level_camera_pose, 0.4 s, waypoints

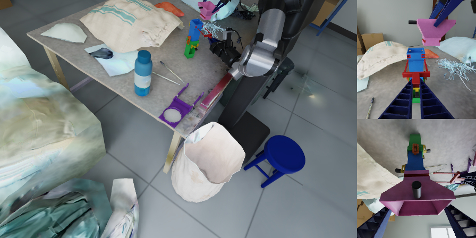R 266 534 1181, -46 84 -28, 54 1 -84, 92. L 292 629 1029, -49 1 87, 87 0 49, 14. Camera 868, 14 81 57, 99 -17 0
R567634545454584472554501416092 L573657507451501587587500549014

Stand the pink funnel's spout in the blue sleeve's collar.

R560634542455585473551501414051 L573657507451501587587500549000
